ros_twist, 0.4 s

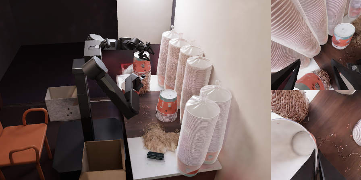R 322 11 155, 22 35 -91, 65 -75 -13, 6. L 437 111 400, 73 -29 -62, -57 -76 -32, 75. Camera 80 -1607 1277, 11 82 -56, 99 -13 0

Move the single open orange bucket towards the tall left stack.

right_twist: {linear: {x: -0.008, y: 0.076, z: -0.048}, angular: {x: -0.01, y: 0.01, z: 0.01}}
right_gripper: {position: 0.001}
left_twist: {linear: {x: 0.010, y: -0.100, z: -0.028}, angular: {x: 0.18, y: 0.30, z: -0.38}}
left_gripper: {position: 0.064}
